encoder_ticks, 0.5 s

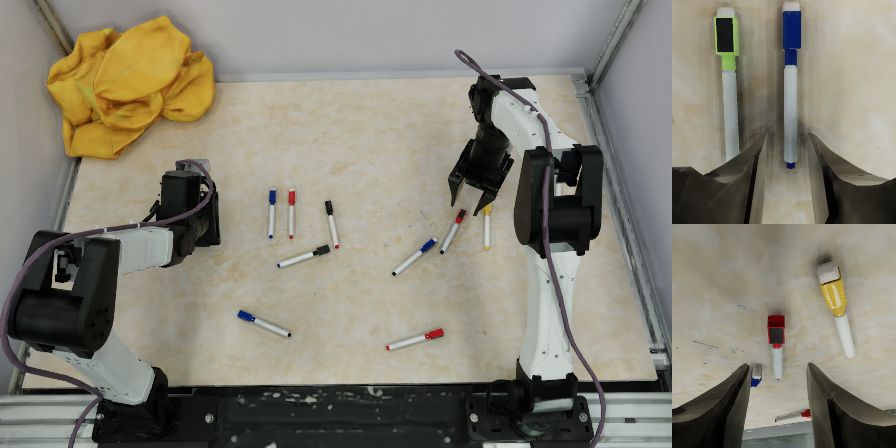R joints 5 131 109 -72 -2 34, 392 -246 50, -9 4 -99, -50 -87 1, 39. L joints -10 94 38 9 -7 -7, 361 262 18, 67 1 -74, 2 -100 0, 26. Camera -162 -22 975, 48 3 -87, 0 -100 -3
2103,3536,3284,1227,2021,2435,39,1940,3123,2483,2145,1966,1965,26

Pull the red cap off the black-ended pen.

2105,3550,3226,1301,2020,2440,39,1916,3023,2523,2010,1968,1972,31
